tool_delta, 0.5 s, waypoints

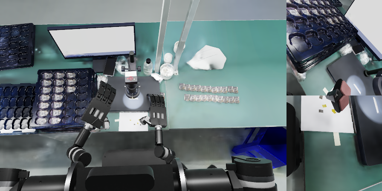R 39 1425 378, -81 28 51, 57 56 60, 117, tips -36 85 167, 68 209 226, 65 237 201, 66 256 168. L -228 1204 356, 67 70 26, 32 4 -95, 118, tips -31 -92 165, 54 -217 211, 51 -244 186, 49 -262 153. Camera 1466, 1 94 34, 100 -1 0

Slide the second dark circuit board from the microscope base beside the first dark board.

R501505493t500500500i500500500m500500500r500500500 L500500500500500500499t500500500i500500500m500500500r500500500
